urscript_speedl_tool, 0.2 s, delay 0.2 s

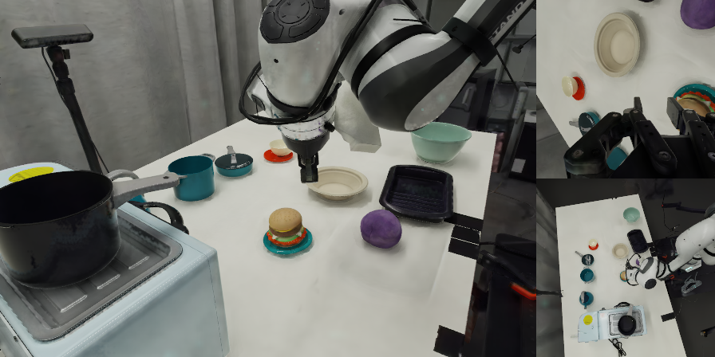R 67 277 577, 13 78 62, -1 62 -78, 36. Camera 441, -2 46 89, 100 4 0

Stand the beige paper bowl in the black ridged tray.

speedl(in_tool([0.041, 0.025, 0.153, 0.35, 0.17, 0.33]), a=5)
rq_move(149)
